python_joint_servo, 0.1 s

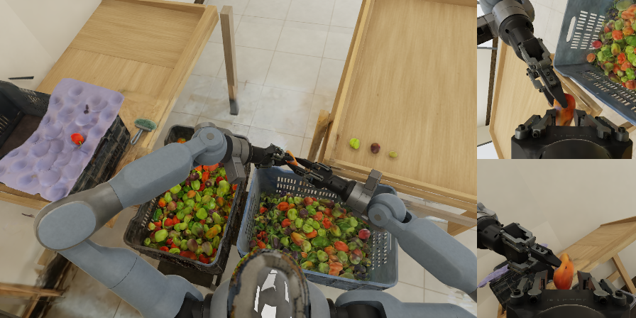R joints -87 -3 50 129 115 -2 -17, 435 -81 319, 54 84 -4, 72 -48 -50, 44. L joints 90 55 -74 -108 -32 -26 23, 439 -70 322, 20 -74 -64, -11 63 -77, 26. Camera -5 1 1161, 47 9 -88, 4 -100 -8
right.servo_j([-1.519, -0.058, 0.880, 2.259, 2.011, -0.036, -0.301])
right.gripper.move(0.044)
left.servo_j([1.574, 0.959, -1.291, -1.892, -0.566, -0.461, 0.394])
left.gripper.move(0.026)

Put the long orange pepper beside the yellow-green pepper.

right.servo_j([-1.538, -0.106, 0.879, 2.252, 2.038, 0.001, -0.306])
right.gripper.move(0.034)
left.servo_j([1.575, 0.959, -1.293, -1.892, -0.566, -0.460, 0.394])
left.gripper.move(0.019)
